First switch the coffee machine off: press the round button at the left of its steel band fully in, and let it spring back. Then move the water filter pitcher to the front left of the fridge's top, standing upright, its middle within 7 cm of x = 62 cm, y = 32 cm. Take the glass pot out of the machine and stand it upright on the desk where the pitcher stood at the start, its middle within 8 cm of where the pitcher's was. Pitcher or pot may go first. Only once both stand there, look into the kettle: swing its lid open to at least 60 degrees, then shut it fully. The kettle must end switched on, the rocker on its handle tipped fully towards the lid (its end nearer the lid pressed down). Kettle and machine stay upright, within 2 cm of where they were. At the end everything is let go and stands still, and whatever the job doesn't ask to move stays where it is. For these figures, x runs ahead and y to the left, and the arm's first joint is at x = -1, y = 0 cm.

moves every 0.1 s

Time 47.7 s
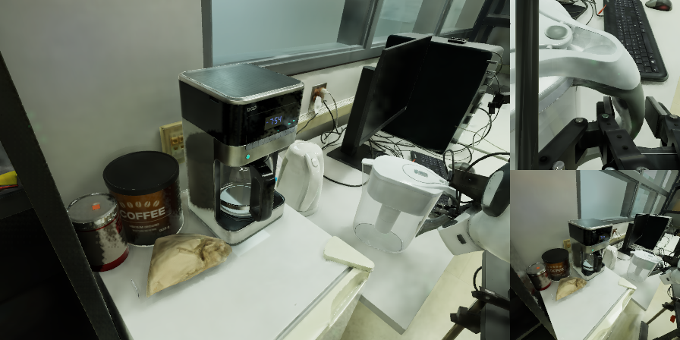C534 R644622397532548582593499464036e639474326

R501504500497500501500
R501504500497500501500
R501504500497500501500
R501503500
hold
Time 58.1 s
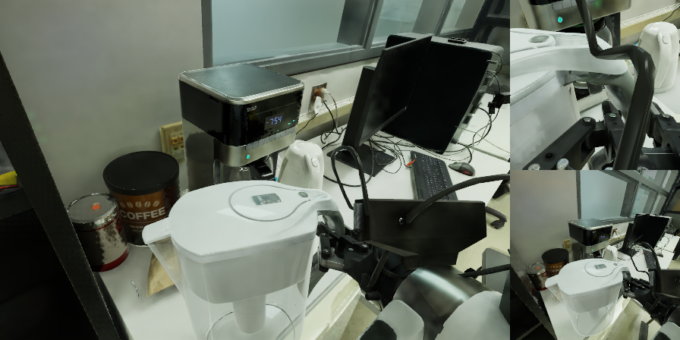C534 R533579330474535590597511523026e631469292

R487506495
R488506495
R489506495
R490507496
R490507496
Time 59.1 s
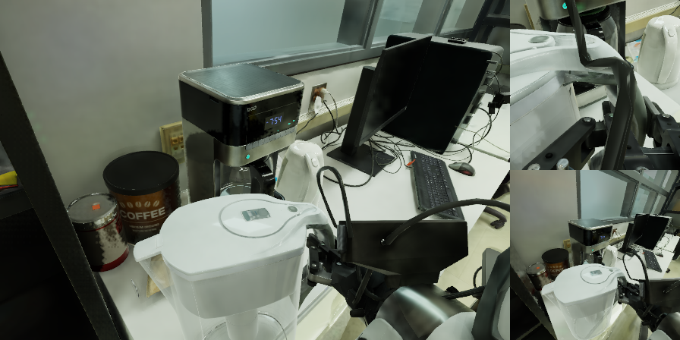C534 R530584329474535590597511523026e625472292

R495498498
R497499498
hold
hold
hold
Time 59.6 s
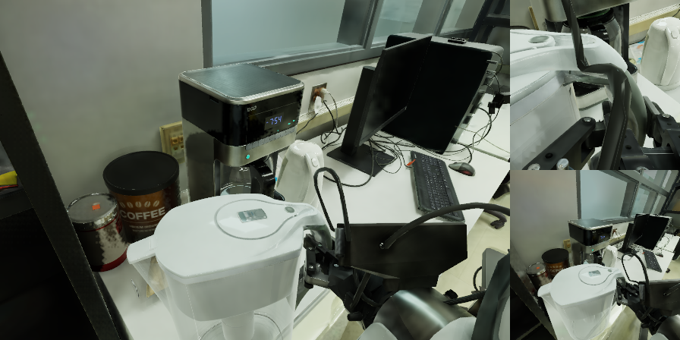C534 R529583328473534590596512524026e624472292

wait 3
R499500503502500502490
R498500504503501504490
R497500505505501505490
R496501505506501506490
R495503504507501506490
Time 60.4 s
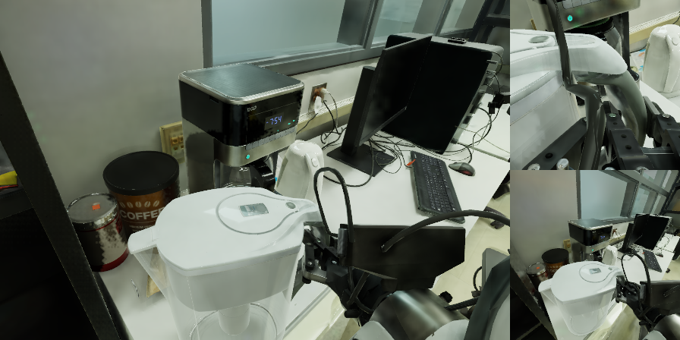C534 R528582331472528592596516524026e622474293

R494505503507501507490
R495510501505500505490
R496513500503500503490
R498514499
R499510500
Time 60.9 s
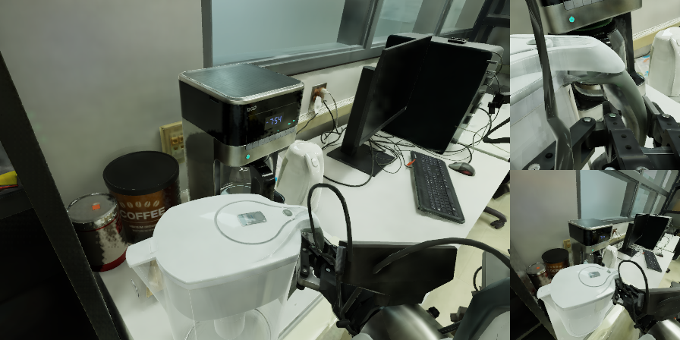C534 R527586331471522593595519525026e617477293

R500508500
R500508501
R501509501
R501510501
R501508501
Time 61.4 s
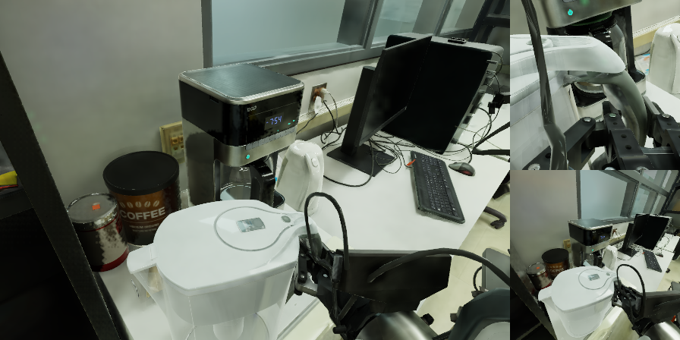C534 R527589331471522593595520525026e615479294

R501505501
R501505500
R502505501
R502505501
R502505501
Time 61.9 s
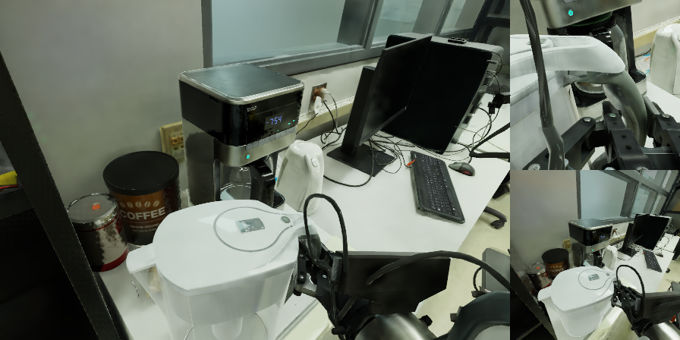C534 R526589331471521593595520525026e614479294

R502505500
R502504501
R502504501
R502504501
R502504501
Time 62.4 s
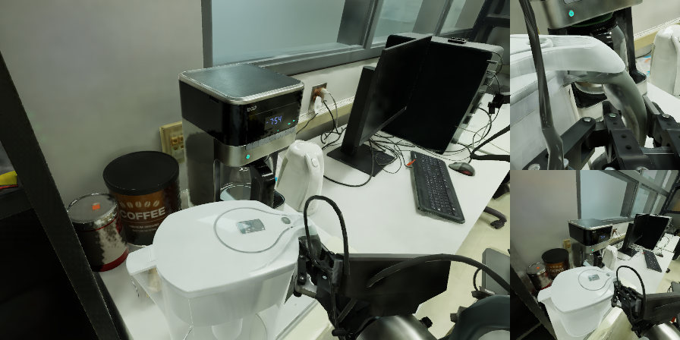C534 R526589331471520593595520525026e614479293

R502504501
R502504501
R502504500
R502504500
R502504500
R502504500500500499514
R501503500500500499513
R501503500499500499513
R501503499499500499507
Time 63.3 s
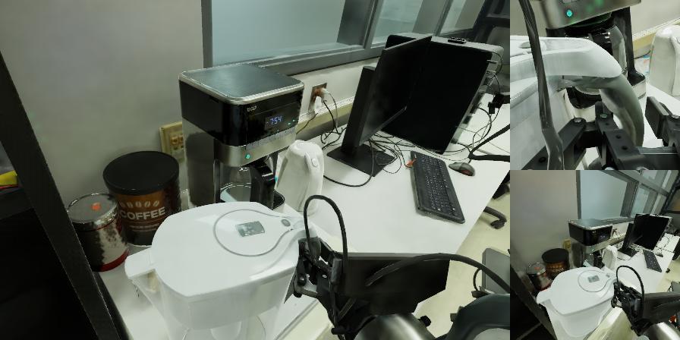C534 R527589332471520594595520525038e614479293

R501503498
R501503498
R501503498
R501503498
R500502498
R500502498
R500501498
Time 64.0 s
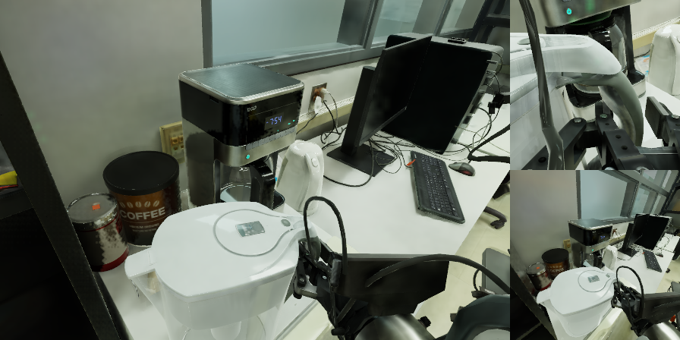C534 R527590331471521594595520525038e613479293

R505498488
R509495478
R514491466
R518485460
R517482469503500500500
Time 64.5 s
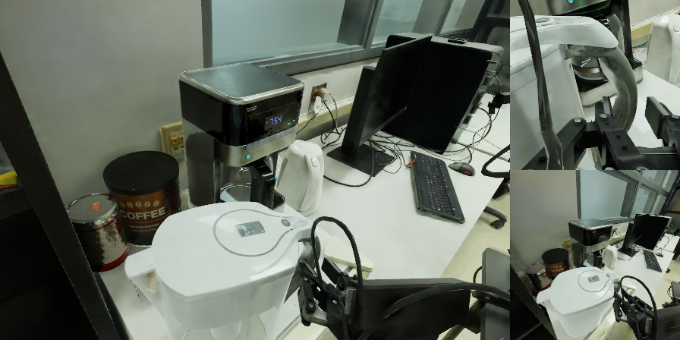C534 R529591321471524593595520524038e614479291

R524477473502501501500
R530474477500502501500
R527475485
R531473502497503502500
R536472519493505502500
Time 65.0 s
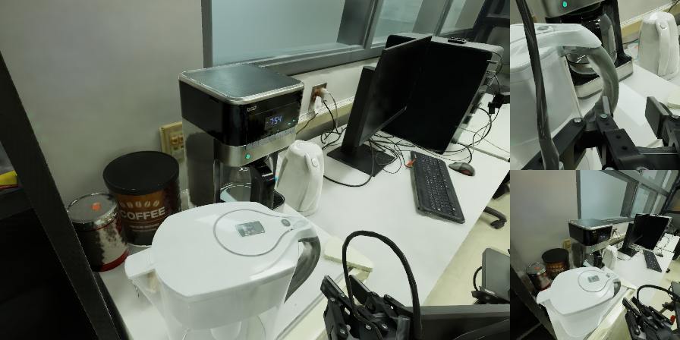C534 R536587313474528592595522521038e621475287

R540473531489506503500
R542473539485507504500
R543472542482507504500
R537475536485505503500
R532477533484506504500
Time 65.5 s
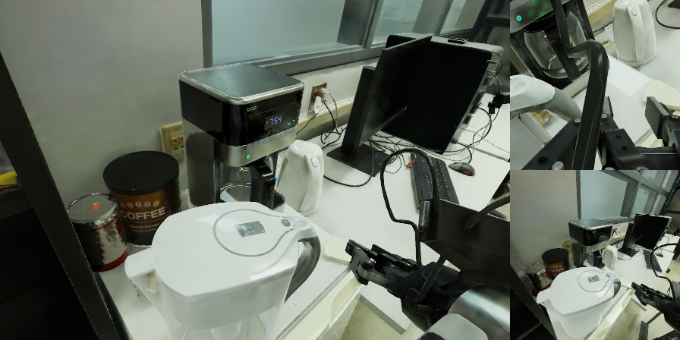C534 R545582323481544588596528507038e638467289

R528480530482506505500
R523484529479508505500
R519485529477508506500
R515486527476508506500
R512488524476508506500
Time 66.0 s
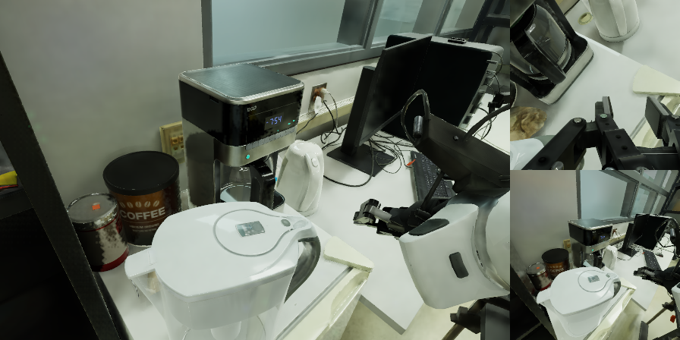C534 R550577333486568572593534486038e655463289

R509490522476508506500
R507493520477508506500
R504495519477508506500
R502495518476508506500
R499496518476508506500
